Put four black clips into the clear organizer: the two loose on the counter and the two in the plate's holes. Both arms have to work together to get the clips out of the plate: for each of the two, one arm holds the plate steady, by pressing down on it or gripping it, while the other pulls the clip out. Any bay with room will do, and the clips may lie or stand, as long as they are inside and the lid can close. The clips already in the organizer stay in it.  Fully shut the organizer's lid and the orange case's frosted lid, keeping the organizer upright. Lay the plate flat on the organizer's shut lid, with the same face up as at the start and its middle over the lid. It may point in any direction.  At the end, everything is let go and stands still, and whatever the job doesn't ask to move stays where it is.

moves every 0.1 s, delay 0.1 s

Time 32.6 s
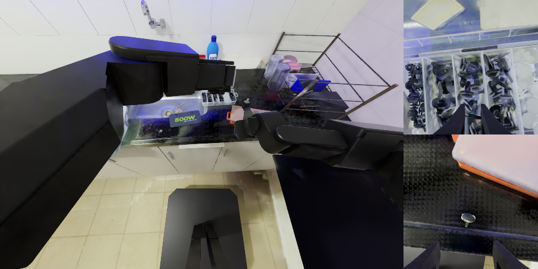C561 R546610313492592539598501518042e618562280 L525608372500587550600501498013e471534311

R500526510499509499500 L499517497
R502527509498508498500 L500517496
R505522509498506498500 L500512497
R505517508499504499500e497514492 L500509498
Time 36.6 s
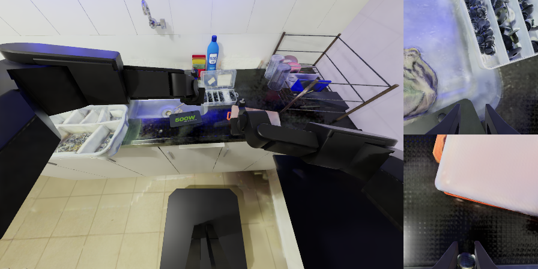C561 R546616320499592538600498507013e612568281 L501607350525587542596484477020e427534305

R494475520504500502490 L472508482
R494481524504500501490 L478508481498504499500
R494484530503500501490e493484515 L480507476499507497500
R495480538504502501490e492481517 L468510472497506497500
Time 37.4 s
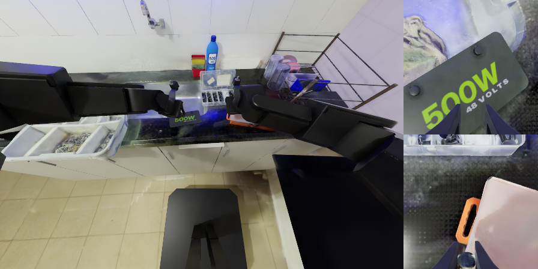C561 R541607341496590543600499510013e607560290 L482610335540585534589473463020e402533291

R496485544505502501490 L484508485498502499500
R498486542504502501490 L490505488
R497488541503502501490 L492505491
R498487542504502501490 L494504493
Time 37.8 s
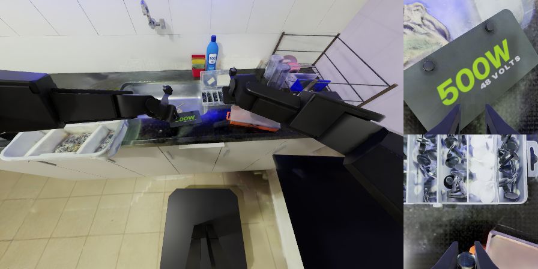C561 R538606355496589546599499510013e602559294 L476612331542585532588471461020e397532286

R497487540504502501490 L497503495
R500488525503502501490 L497503495
R499492521502502501490 L497503495
R497495521 L497503495
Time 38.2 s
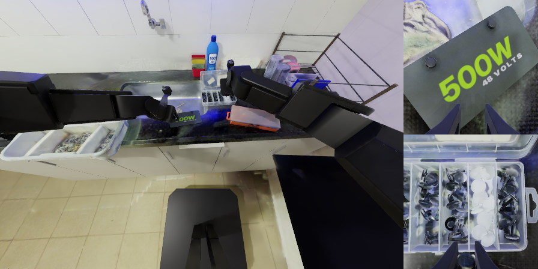C561 R537605366497588548600499510013e596558297 L476612331542585532588471461020e397532286

R495494523503501501490 L497503497
R496491518503501502490 L498502498
R498495511 L499501499
R498497508
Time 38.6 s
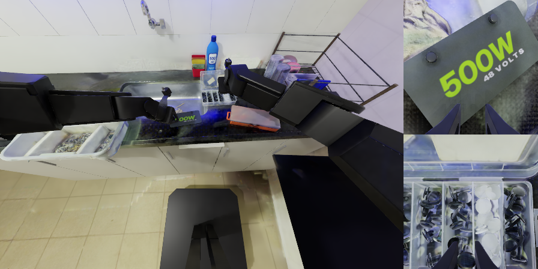C561 R536606372496587549600499509013e593558299 L475613330542585532588471462020e396533286

R495498505
R494498504
R495500503
R497502502
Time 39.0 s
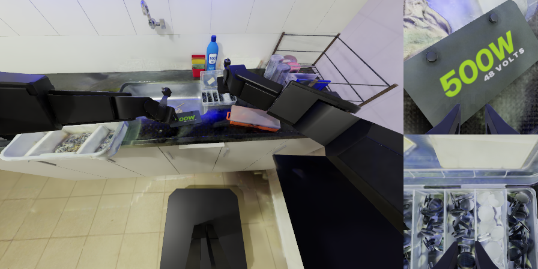C561 R535607373496587550600499509013e591558299 L475613330542585532588471462020e396533285

R497502501
R497499501
R497496501
R498494502
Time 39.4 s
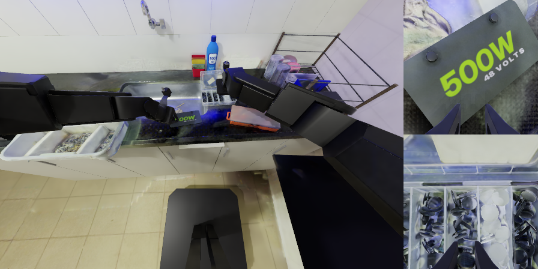C561 R534609373497587550600499509013e590559299 L475613330542585532588471462020e396533285

R498494502
R499494502
R498494502
R498494502
R498495501
R498497501
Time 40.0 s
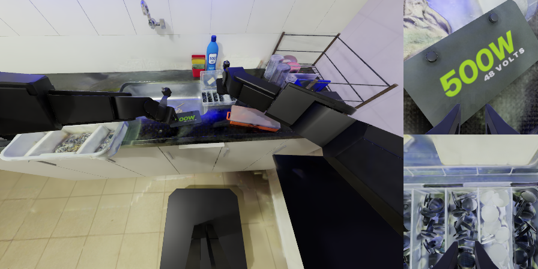C561 R534609373496587550600500509013e590560299 L475613330542585532588471462020e396533285

R498497500
R499498500
hold
R499500500
R499501500
R498505500
R497509500
R498511499
R501516498
R504515498
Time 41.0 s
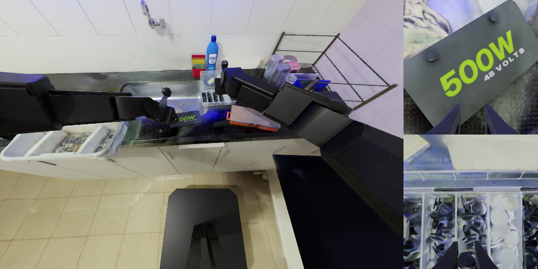C561 R532609374495586551600500510013e589560299 L475613330542585532588471462020e396533285

R504512498
R503507499
R502506499
R502506499499500499514
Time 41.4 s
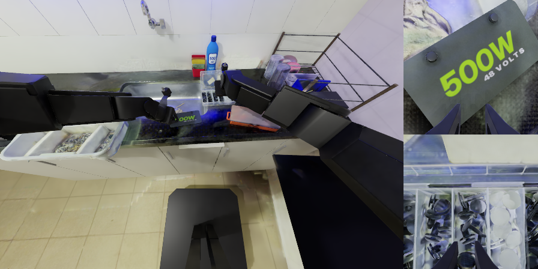C561 R532612374495586551600500509013e589561299 L475613330542585532588471462020e396533285

R502506499499500499507
R502505499499500499505
R501503499
hold
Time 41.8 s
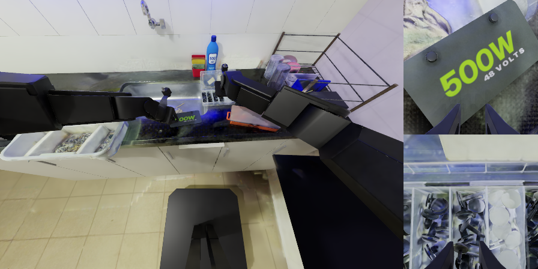C561 R533613374495586551600500509020e589561299 L475613330542585532588471462020e396533285

hold
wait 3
R501496500
R500492500
R497483499499500500500
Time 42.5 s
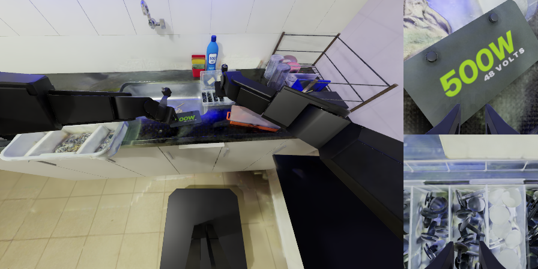C561 R533613373496587550600500509020e589561299 L475613330542585532588471462020e396533285

R494475498499499500500
R480473493498496500500
R470480485494495499500
R468489483494494499500
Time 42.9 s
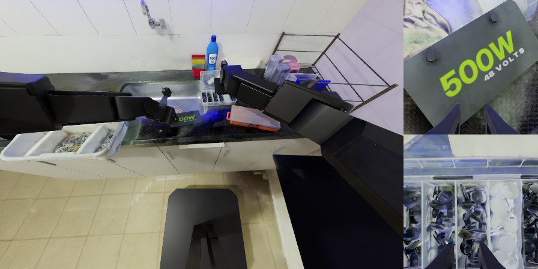C561 R531608371497590543600499509020e588558301 L475613330542585532588471462020e396533285

R464491483494494500523
R468493481492495500523
R466493481492494499513
R477493489496496499500
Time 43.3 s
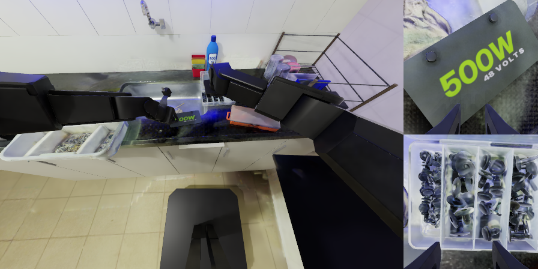C561 R518608362496595532599499516041e580555304 L475613330542585532588471462020e396533285

R477494489495497499500
R477497485492497499500e481482509
R468496483491496499500e474478511
R479492492497496497500
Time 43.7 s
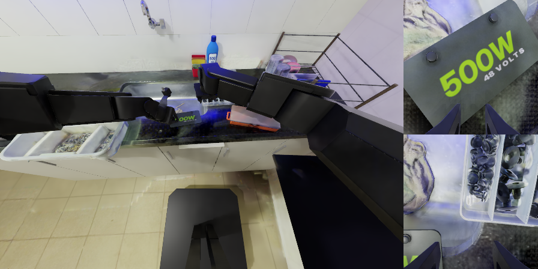C561 R508608355495598520598500522041e573552307 L475613330542585532588471462020e396533285

R481497492496498499500
R486503491494499498500
R483504490494498499500e481486505
R483502492496498499500e482484505
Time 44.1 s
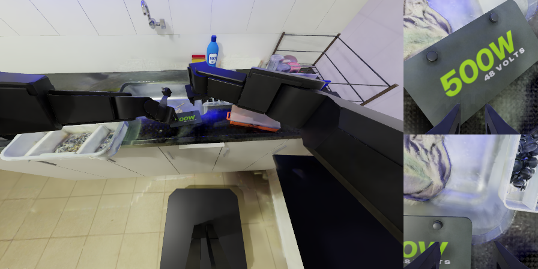C561 R499609350496599511597501526041e565549309 L475613330542585532588471462020e396533285

R493499502501499497500
R496502503
R497506501
R497507500499500500500e494495501
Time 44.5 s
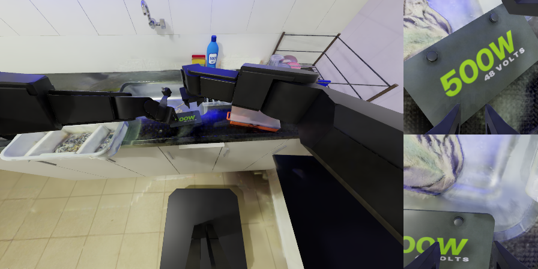C561 R495610348497600509596500527041e560546310 L475613330542585532588471462020e396533285

R496508498e493494501
R500502502
R499498505
R498500504
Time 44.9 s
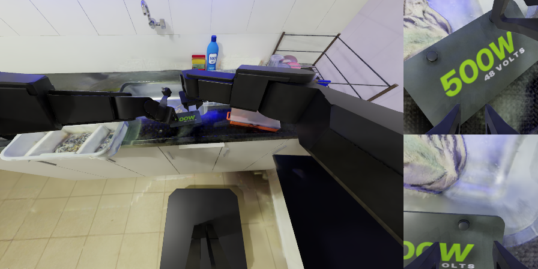C561 R494613347498600508596500527041e558546310 L475613330542585532588471462020e396533285

R498502502
hold
Re498494501
Re499494501
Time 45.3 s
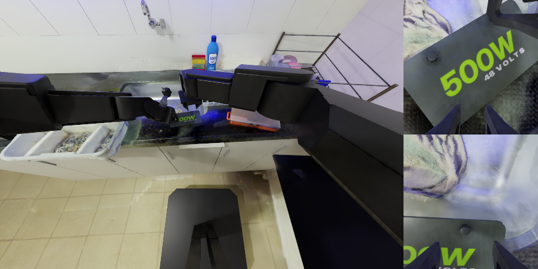C561 R493614348497600508596501527041e557546310 L475613330542585532588471462020e396533285

R502497503
R500493505
R500494504
R500496503
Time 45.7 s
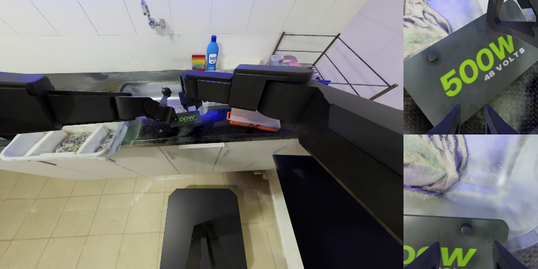C561 R493615347497600507596500527041e557545310 L475613330542585532588471462020e396533285

R500498501
hold
hold
R499502501 L499503500
R499505501 L499506501
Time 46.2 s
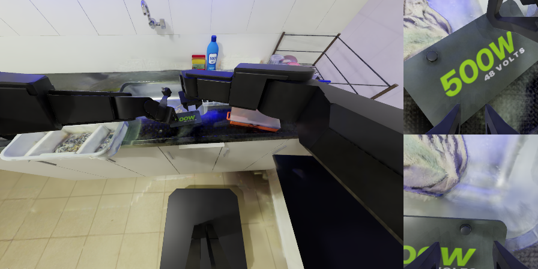C561 R493614348497600508596500527041e557545310 L475613330542585531588471461020e396533285

R499512501 L498513500500501500500
R499517500 L497520499
R499521498 L495522499
R500520497 L495520500
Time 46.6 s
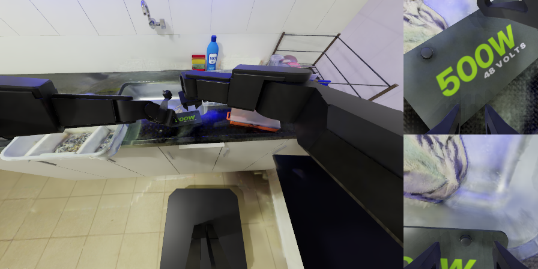C561 R492616349497600509596501528041e556546309 L475616329544585531587470460020e396534285

R501515497 L497514500
R501511498 L498511500
R501508497 L498510500
R501506497 L498510499
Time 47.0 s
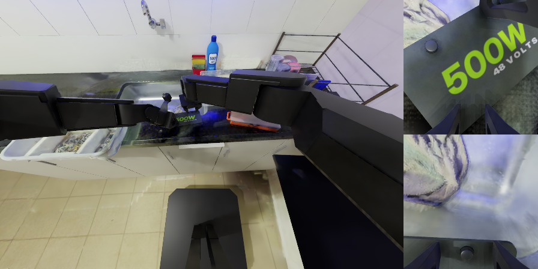C561 R492620349497600509596501527041e555548309 L475618329544584532587470460020e396536285

R501506497499499500494 L498510499
R501506497499499500494 L498510499
R501506496499500500488 L498510499
R501506496499500499488 L498510499
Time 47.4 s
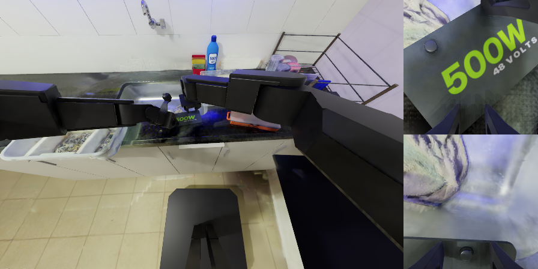C561 R492620350497600509596501527034e555548309 L475618329544584532587470460020e396536285

R500506496499500500488 L498510499
R499506495499499500488 L498509499
R499506495499499500488 L498509499
R499506494499499500490 L498509499
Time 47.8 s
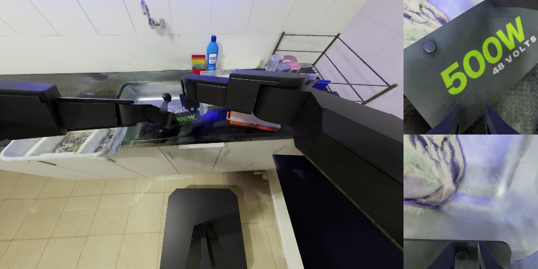C561 R493620350497599510596500527016e555548309 L475618329544584532586470460020e396536285

R500506494498500500492 L498509499
R501506494498500500494 L498509499
R501506495499500500494 L498509499
R501506495499500500495 L498508499
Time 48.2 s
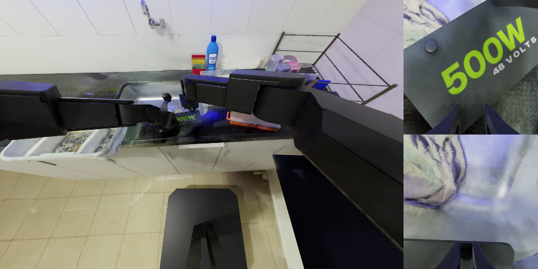C561 R493620350497599510596500528010e555548309 L475618329544584532586470460020e396536285

R501506495498500499495 L498509499
R501506495498500500504 L498509499
R501506495 L498509499
R500504495 L498508499
R501502495 L498508499
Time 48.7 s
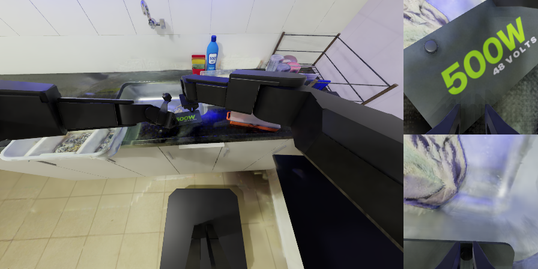C561 R493620350497599510596500528010e555548309 L475618329544584532586470460020e396536285

R501496495 L498509498
R501490496 L498509499
R503482498500500500500 L498509498
R505474502 L498509498
R513468507505501502500 L498505499
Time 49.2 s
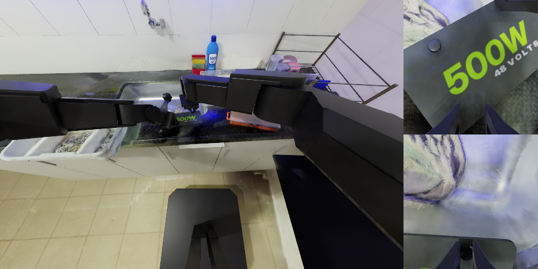C561 R493618349498600508596500526010e556547309 L475618329544584532586470459020e396536285

R523466513509503502500 L498502498
R526476513507503502500 L497502498
R530479517508503502500 L497495498
R532479519511504502500 L497489498
